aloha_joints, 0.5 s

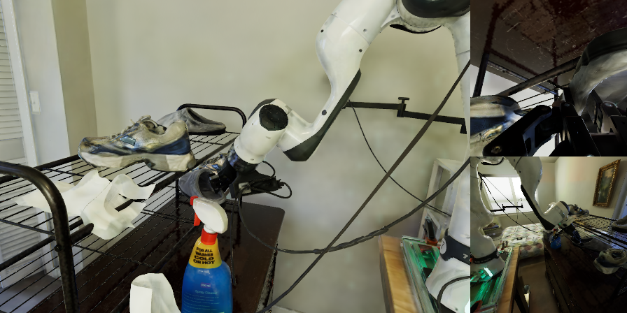R joints -16 17 11 -128 -98 156 123, 622 -70 190, 54 -41 -74, 61 79 1, 21. Camera 294 678 529, 34 -90 -27, -93 -37 4
[-0.274, 0.301, 0.194, -2.229, -1.716, 2.717, 2.145, 0.24]

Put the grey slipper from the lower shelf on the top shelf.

[-0.258, 0.228, 0.195, -2.292, -1.675, 2.710, 2.117, 0.00]
